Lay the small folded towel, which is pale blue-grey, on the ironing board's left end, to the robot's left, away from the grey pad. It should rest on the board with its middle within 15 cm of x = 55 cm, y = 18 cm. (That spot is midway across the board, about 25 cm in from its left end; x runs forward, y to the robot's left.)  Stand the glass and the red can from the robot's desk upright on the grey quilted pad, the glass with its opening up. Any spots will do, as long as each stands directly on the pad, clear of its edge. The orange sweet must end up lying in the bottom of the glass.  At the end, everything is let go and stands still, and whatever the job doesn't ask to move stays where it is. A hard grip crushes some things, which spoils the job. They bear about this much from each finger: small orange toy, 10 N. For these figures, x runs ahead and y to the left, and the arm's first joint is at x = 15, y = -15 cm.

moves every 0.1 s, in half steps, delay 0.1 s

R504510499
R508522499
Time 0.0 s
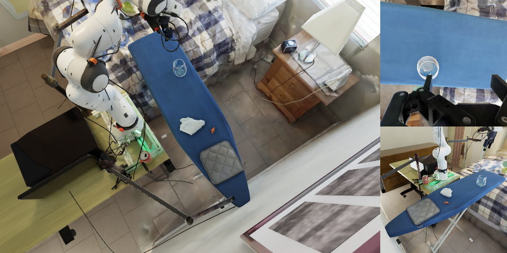C573 R462740451486599501443491582087e402671353

R520546497500496498500
R530566497501494496500
R545594492501490492500
R556614486500486488500
R564630483500484486500
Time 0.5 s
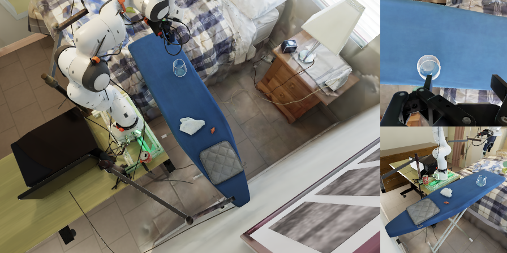C573 R465750451487599501441492581087e403671355

R566638481499482484500
R566636481499482484500
R564632481499482484500
R556612482500484488500
R550596485500486490500
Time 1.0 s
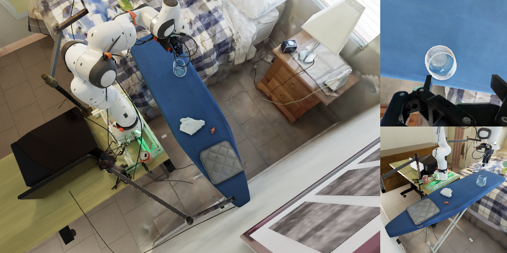C573 R476775449496600500434497575087e408671359

R541568489501488492500
R535548490501492494500
R525524492501494496500
R519508493501494496500
R515500493501494496500
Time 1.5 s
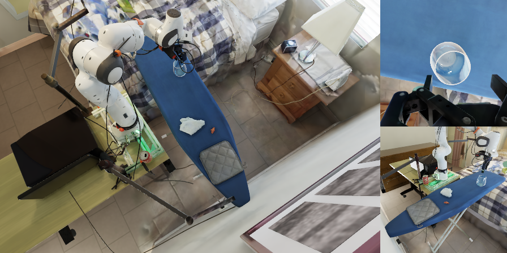C573 R480787448498600500431499573087e413672363

R513498494499496496500
R513498492
R513498492
R511498494
R508498497
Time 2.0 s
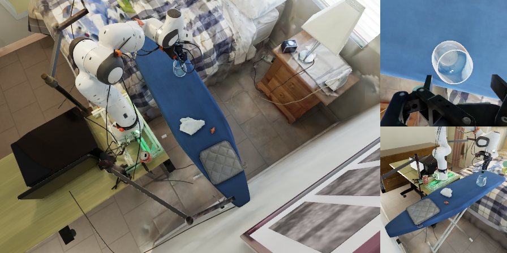C573 R482787447499600500430500572087e414672363

R504498497
hold
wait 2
R498512500
R498524500
R496548501
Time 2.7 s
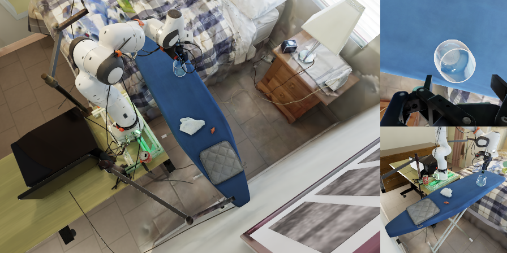C573 R482788447500600500430500571087e414672363

R496566501
R496562503
R497560505
R499552506
R499546506
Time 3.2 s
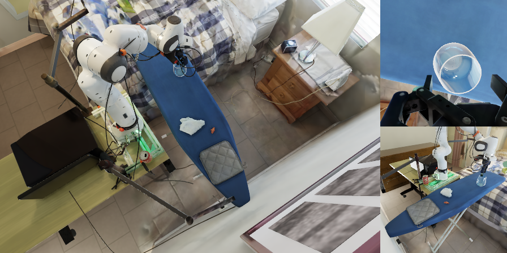C573 R482797446500600500429500571087e417673365

R499540506
R499534504
R499526504
R499524504
R501522504
